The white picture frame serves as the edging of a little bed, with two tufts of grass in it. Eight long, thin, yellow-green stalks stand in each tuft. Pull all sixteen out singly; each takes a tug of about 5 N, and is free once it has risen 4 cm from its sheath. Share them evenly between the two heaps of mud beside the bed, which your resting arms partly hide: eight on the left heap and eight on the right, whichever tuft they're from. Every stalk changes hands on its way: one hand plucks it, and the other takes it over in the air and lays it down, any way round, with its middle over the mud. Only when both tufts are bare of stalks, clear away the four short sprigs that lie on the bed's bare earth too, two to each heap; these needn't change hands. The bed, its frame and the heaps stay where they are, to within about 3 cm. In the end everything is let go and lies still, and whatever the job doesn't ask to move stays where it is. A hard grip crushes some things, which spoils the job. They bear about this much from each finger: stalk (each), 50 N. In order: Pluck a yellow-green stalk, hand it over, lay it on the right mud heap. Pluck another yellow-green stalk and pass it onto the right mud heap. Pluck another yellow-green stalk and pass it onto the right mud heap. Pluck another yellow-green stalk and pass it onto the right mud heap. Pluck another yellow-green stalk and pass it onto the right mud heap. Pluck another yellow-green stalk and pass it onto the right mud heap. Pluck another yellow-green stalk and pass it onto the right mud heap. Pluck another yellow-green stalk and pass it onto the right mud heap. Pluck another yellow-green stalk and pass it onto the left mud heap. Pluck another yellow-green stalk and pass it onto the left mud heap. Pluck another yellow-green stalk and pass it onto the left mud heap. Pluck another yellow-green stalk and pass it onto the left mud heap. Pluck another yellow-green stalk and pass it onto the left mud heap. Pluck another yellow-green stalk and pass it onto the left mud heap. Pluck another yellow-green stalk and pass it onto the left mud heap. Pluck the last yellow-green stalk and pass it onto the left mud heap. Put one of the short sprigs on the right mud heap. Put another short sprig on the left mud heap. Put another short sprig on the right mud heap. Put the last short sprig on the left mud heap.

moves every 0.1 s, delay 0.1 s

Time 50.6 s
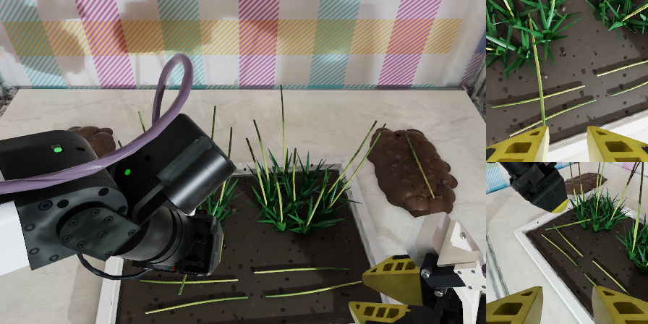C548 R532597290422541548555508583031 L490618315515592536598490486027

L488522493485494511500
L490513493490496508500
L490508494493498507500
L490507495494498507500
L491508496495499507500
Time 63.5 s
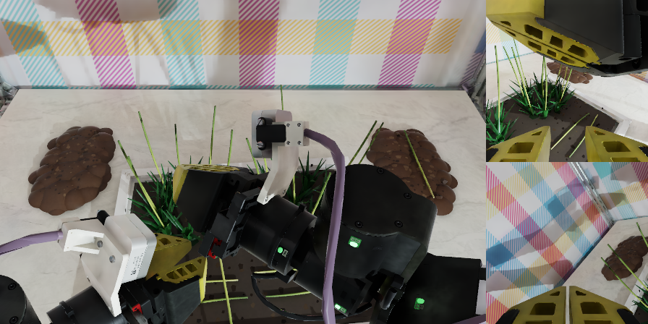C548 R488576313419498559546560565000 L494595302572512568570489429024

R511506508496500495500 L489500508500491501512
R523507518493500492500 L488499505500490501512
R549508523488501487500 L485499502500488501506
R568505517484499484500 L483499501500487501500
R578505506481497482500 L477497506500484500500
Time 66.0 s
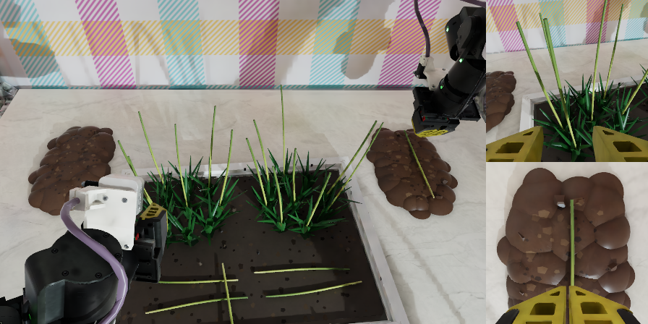C548 R589638388497598518600504500000 L470610329507523597600504492035

R497516476486501497500 L495477508506493491500
R496508476488501499500 L496478507506493491500
R494507477488500500500 L496478507506494491500
R493507477489500501500 L497482506505495492500
R492508477489500501500 L497489504503496495500
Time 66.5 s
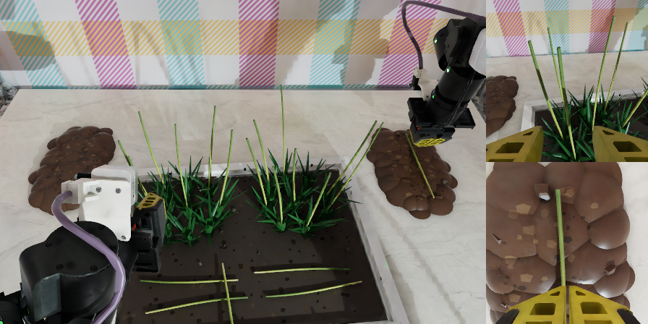C548 R590640388500599516600500498000 L470606330505519598600499495035

R492509477489500501500 L499495501501498498500
R494508479490499501500
R496508482491500501500
R499507486493500501500 L501502499
R500506491495500501500 L501503499
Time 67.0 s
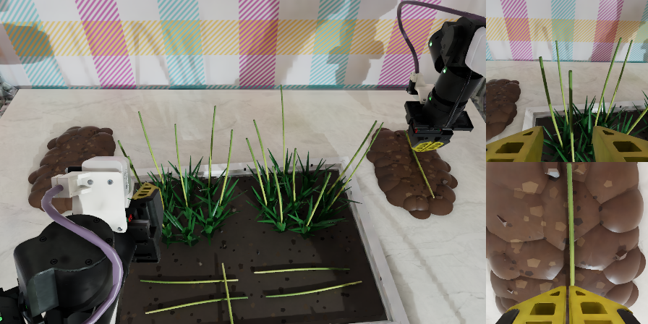C548 R588640384500600509600500499000 L469603331502517599600495499035

R500506494497500501500 L501503500
R500505497 L501502500
R501503499 L501502499
hold
R500500502
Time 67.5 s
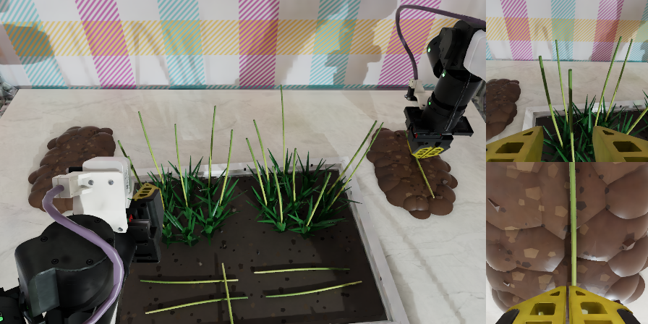C548 R588642382500600506600500499000 L469604331502517598600496499035

R499500502
R499500502
hold
hold
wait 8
R500486497504497501532 L500498486494499499491
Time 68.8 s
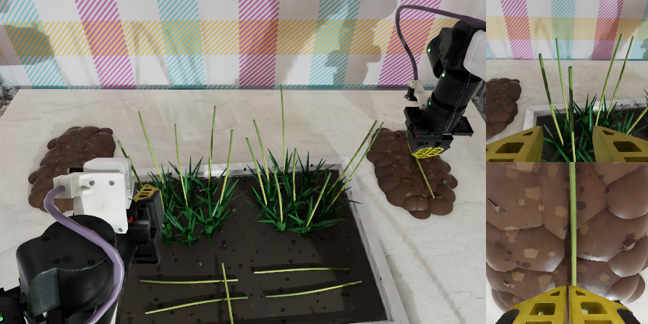C548 R588642382500600506600500499000 L469604331502518598600496499035

R499472493508495503532 L499498472488499499491
R494451474516490507520 L498502446478497499489
R491422464527487511500 L493513428470494500494
R488409453536485513500 L495532426463491505500
R485414454541485513500 L494547427458488509500
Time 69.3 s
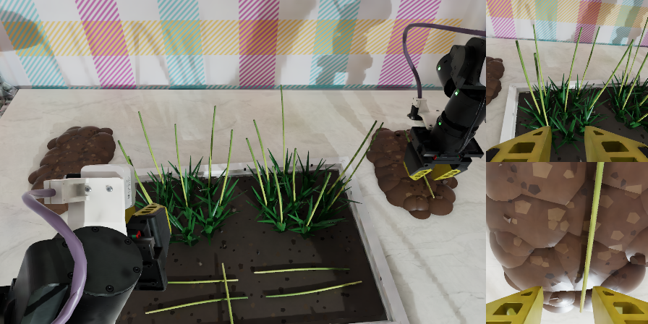C548 R586638365492600506600507506031 L476599316511535593599487493023

R476432451539483513500 L510550443455487511500
R469446449536482514500 L525550458454487510500
R462449450535481514500 L534552477455487509500
R458446449535481514500 L540550489457489505500
R452444449536481514500 L532554497459491504500
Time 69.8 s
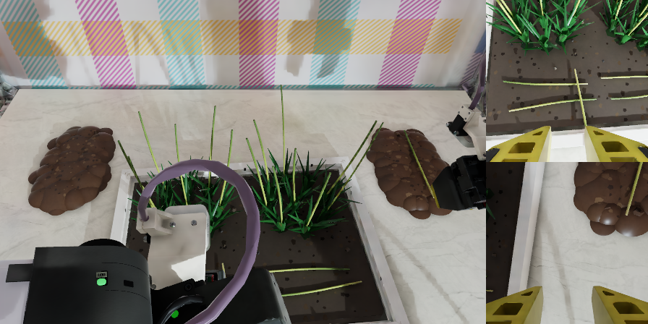C548 R577619337473589537595518527031 L494614302502577563600492506023

R447445448535481514500 L524560498461494504500
R445450449532482514500 L509556495467497504500
R444453451529482514500 L503548494473500503500
R453461460522486513500 L501530493483502501500
R463468469517490512500 L502517495490503501500
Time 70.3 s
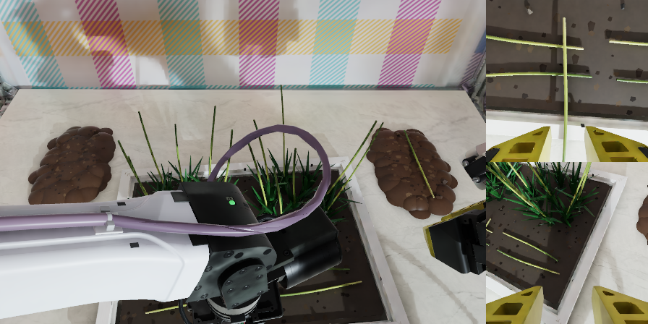C548 R558603312450564559583515554031 L501634304495597525598500519023

R478477483511495509500 L501510496495503501500
R489484494508498506500 L499509497497502502500
R496485501507500505500 L498509499498502503500
R498484502508500504500 L497509500498502503500
R497484502508500503500 L497508500498502503500
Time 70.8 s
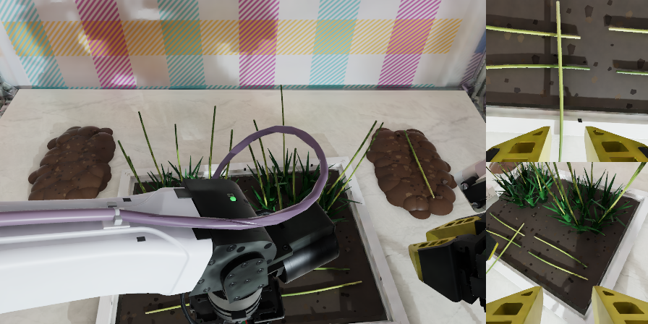C548 R553601307445560558580517558031 L502635303497598522599499517023

R496484501508499503500 L497506500
R497486501508499503500 L498503500
R498490501506499502500 L498502500
R498494500503499501500 L498502500
R498498500 L498502500
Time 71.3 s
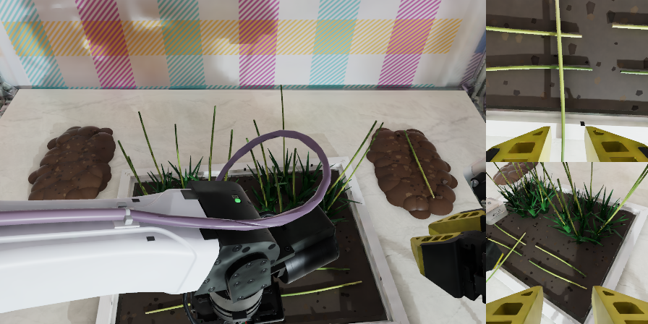C548 R552597308443554562579515559031 L502636303496598521599500516023

hold
hold
L499501499
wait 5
L498507500
L496513501
L496519503
L496522505
L499519505
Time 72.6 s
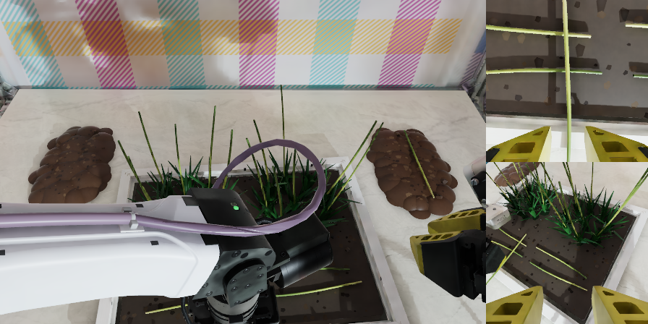C548 R552597308443554562579515559031 L501640303495598520599502516023

L501516505
L503511504
L503508503
L501507502
L500508502
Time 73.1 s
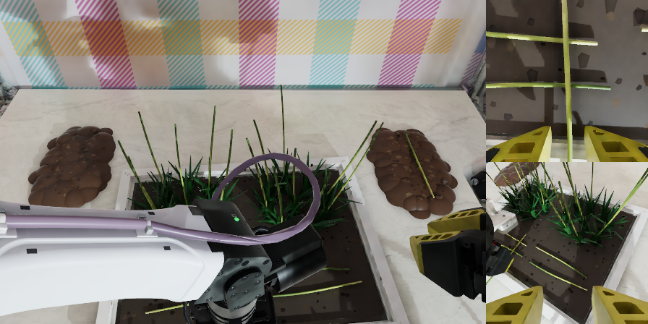C548 R552597308443554562579515559031 L501645304496598520599501516023

L499510502
L499511502
L500508502
L499506501
L498506501
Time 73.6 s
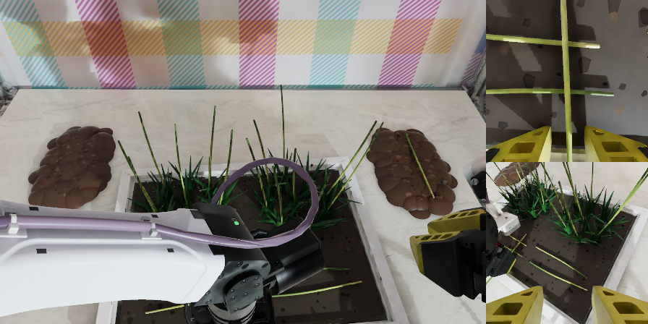C548 R552597308443554562579515559031 L501647305496598520599501516023

L498506501
L498506501
L498506501
L498506501
L498506501
L498506501
L498506501
L498506500
L498506501
L498506501
L498506500
L498506501
L498503501500500501491
L498501500500500501491
L498501501500500501486
L498501501500500501490
L498501501
L498501501
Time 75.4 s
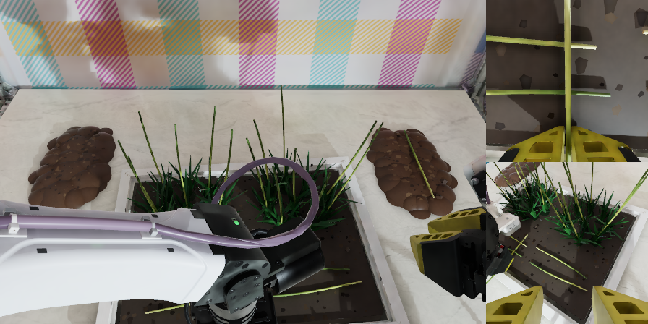C548 R552597308443554562579515559031 L501647305496598521599500516005

L498501501
L498501501
L498501500500500501496
L498501500
hold
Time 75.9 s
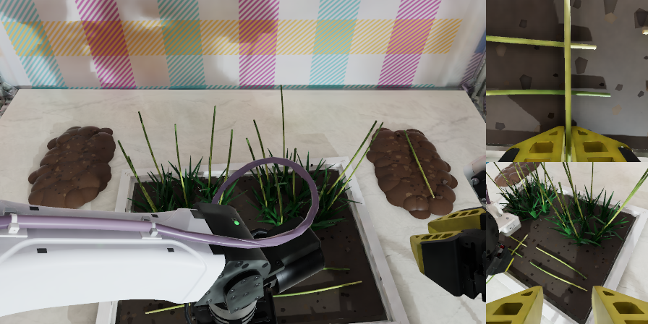C548 R552597308443554562579515559031 L501647305496598521599500516004

L498501500
L498501500
R498499499 L499486497
R497499498501499501500 L499471494
R494498496 L500453490
R494497496502501501500 L503437488
R491495494503500502500 L504428489508501493497
R492494495505502502500 L503423488514503488497
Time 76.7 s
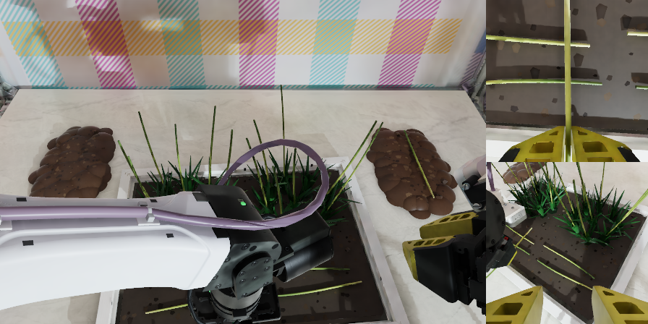C548 R549597305440554559576516563031 L502637304495598520599502515004

R490494495505503502500 L501427492521504482497
R488494496506503502500 L504434500526505477497
R488494498507504503500 L505445505530505475497
R489494500507506504500 L511449509532506472497
R489495501507506504500 L520446512534508469497
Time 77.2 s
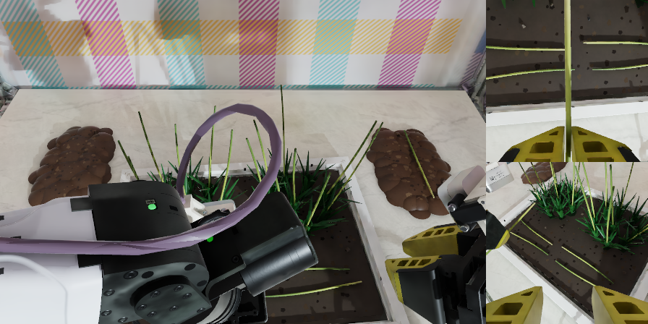C548 R541594298435551556571514569031 L500618301516589544598480504004

R489494502507507504500 L525440515536509467497
R491494505507508505500 L528436517537509465497
R492493505507509505500 L530433517537509464497
R493493507507509506500 L531430517537509462497
R493493506507508506500 L532426516537509461497
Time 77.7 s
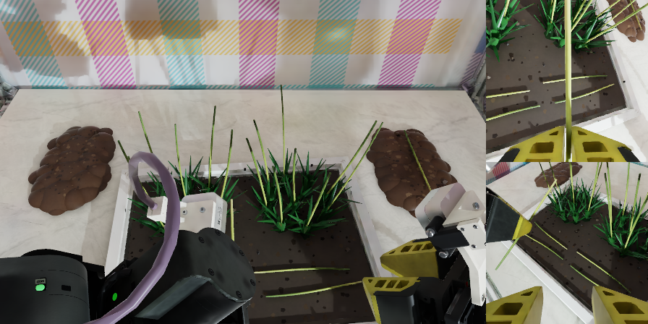C548 R535593294432549555568512572031 L504610305542563565590459483004

R494494508506508506500 L532421515537510460497
R494494507505508506500 L531416515538510458497
R494495507505507505500 L529414514537510458497
R494496507504507505500 L527417511536511459497
R495498508504507504500 L522424505531511464497
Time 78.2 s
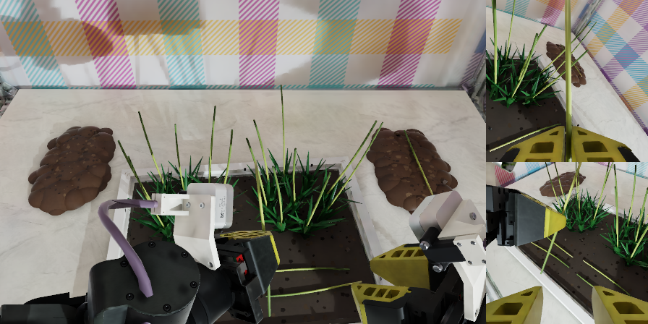C548 R532591292431544558568510573031 L515599313564518575570446453004

R495499508503506504500 L516427500527510467497
R496501508503506504500 L508432494521508472497
R498501508502506503500 L502442491515507478497
R498502508502505503500 L498453490511505483497
R499502508501505503500 L497462490508504486497
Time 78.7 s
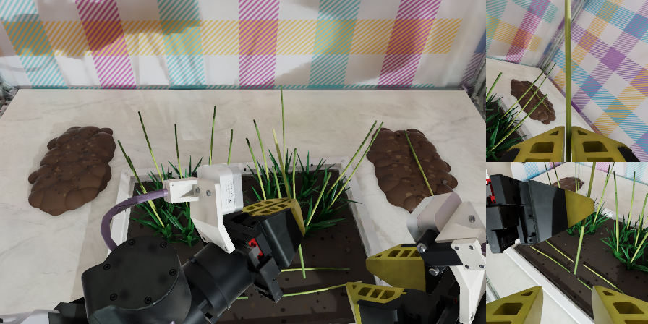C548 R531590292432542560569510572031 L519590315569494572558444440004

R498502508501504503500 L497466491507504488497
R498502507501504503500 L497469491506504489497
R498501506501503502500 L497472492506503490497
R499500505501503502500 L496476493505502491497
R500499503 L496480495503501493497
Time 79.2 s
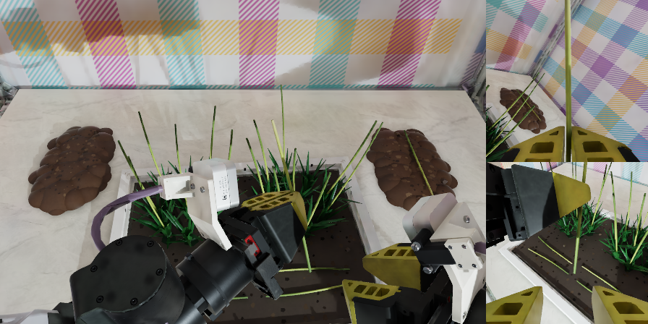C548 R530591293432541561570511570031 L519586314570487570553443437004

L497486497502501495497
L499493499
hold
L502503500
L501504500
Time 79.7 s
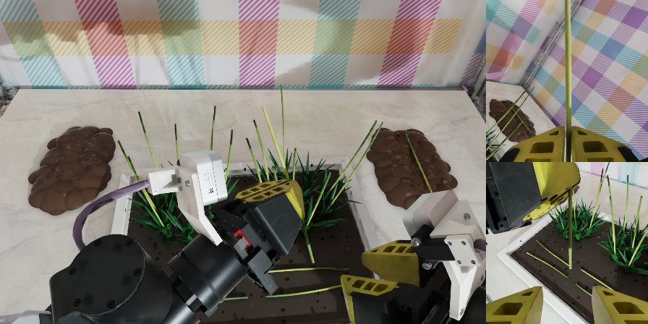C548 R530590294433539563571511569031 L518580313570480569548442434004

L501504501
L501503501
L501503501
L501503500
L501503500
L501503501
L501503501
R490507511 L501503500
R479513523 L501503500
R470517530 L501503501
R462514527500495502500 L501503501
R464504519502493505500 L501503500
R468495515504493507500 L501503500
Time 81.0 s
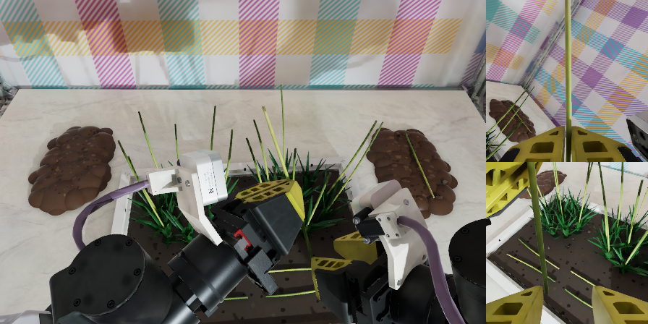C548 R524601305440546566577509563031 L517582314568482571552443436004

R474489507504492507491 L504498495
R477486503504492507491 L507495491500505497497
R481484500504492507482 L509493489500507496497
R484484501504494507484 L510493488500508496497
R486484502504495507489 L510493488500508496497
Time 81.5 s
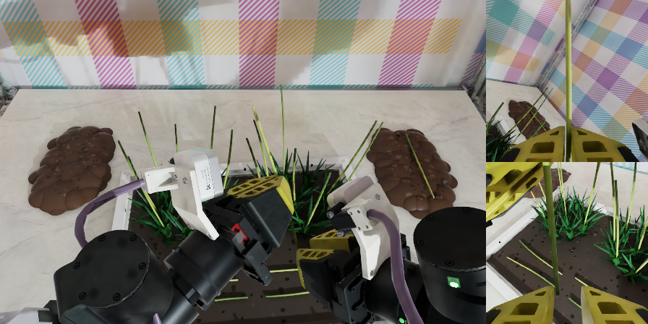C548 R521602306437546563574511566012 L515583316565484574556445439004

R489485505505497506500 L510493488500508496497
R490485505505498506500 L510493488500508496497
R491485506505499505500 L510493488500508496498
R491485506505499505500 L509493488500508496498
R491485506505499506496 L510493488500508496498
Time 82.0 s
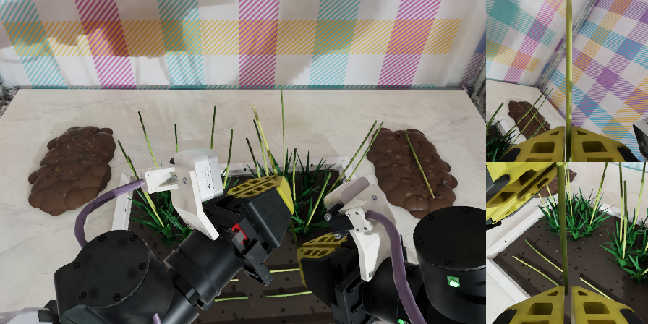C548 R520602305436546562573511568002 L515583316565484574556445439004

R491485505505498506500 L510493488500508496498
R491485505505498506500 L510493488500508496498
R491485505505499506500 L510493488500508496498
R491485505504499505500 L510493488500508496498
R491485505504499505500 L510493488500508496498
R491485505504498506500 L510493488500508496498
R491485505504498506500 L510493488500508496498
R491485505504499506500 L510493488500508496498
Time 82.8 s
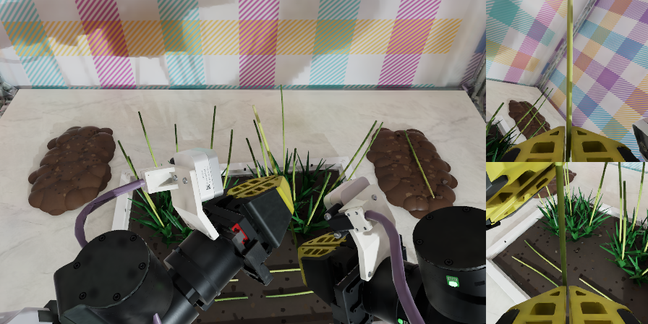C548 R520602305436545562573511568000 L515583316565484574557445439004

R491485505505499505500 L510493488500508496498
R491485505505499505500 L510493488500508496498
R491485505504498506500 L510493488500508496498
R491485504504498506500 L510493488500508496498
R491485504505498505500 L510493488500508496498
R491485505505499505500 L510493488500508496498
R491485505505499505500 L510493488500508496498
R491485505505499505500 L510493488500508496498
R491485504504498506500 L510493488500508496498
R498480497504498506500 L510493488500508496498
R505476490504498505500 L510493488500508496498
R512474485504499505515 L510493488500508496498
R517473481504499504515 L508494490500507496498
R515477487503500503536 L505496495500503498498
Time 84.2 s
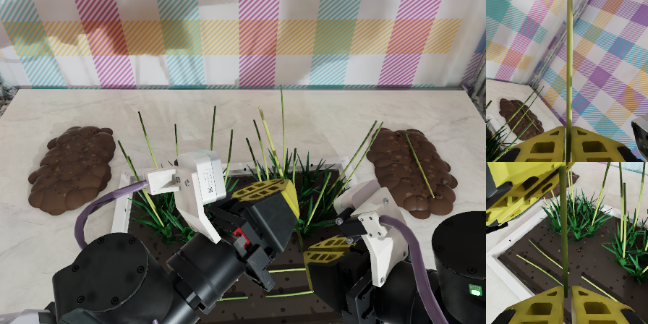C548 R522598302433541562571512569014 L520582311572482567547442434004

R512486490501501500526 L495497508501496500498
R508492496499502499513 L490499515501491501498
R505495497 L490499515501491501498
R500496502 L491499513501492501497
R496498506 L492499511501493501497
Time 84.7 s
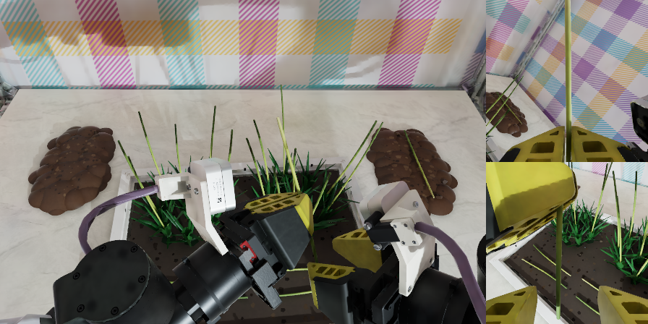C548 R524596300432539562571512569039 L520582310574482565545441433004

R492500509 L494498508501494501497
R488499511 L497498504501497501497
R487497511 L499498502
R486496511502499503500
R487496509502498503500
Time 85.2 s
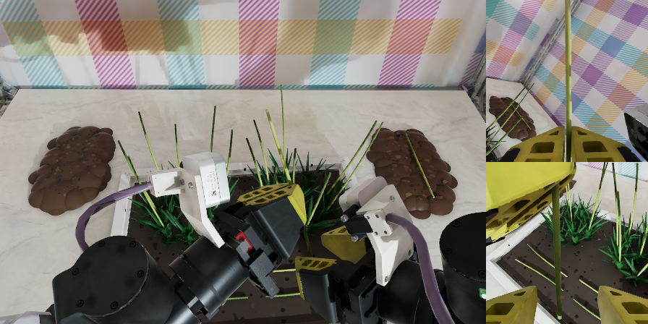C548 R521598305435542564573511567039 L519581312570482569549442435004

R487498508501498502500
R489499505501497502500
R491499503501497501500
R494498501501497501500
R496498499501497501500
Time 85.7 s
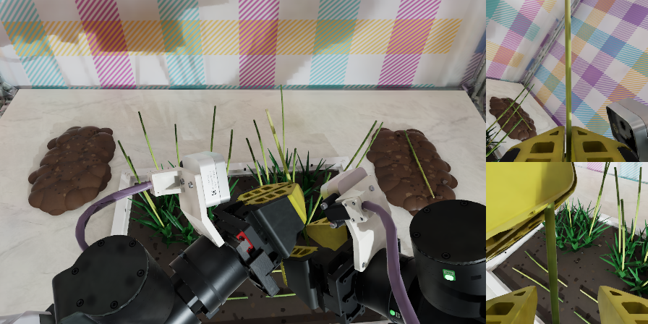C548 R518599308435541564573512567039 L519581312570482569549442435004

R497499499500497500500
R497500498500497500500
R497501498500497500500
R497500498
R498501498
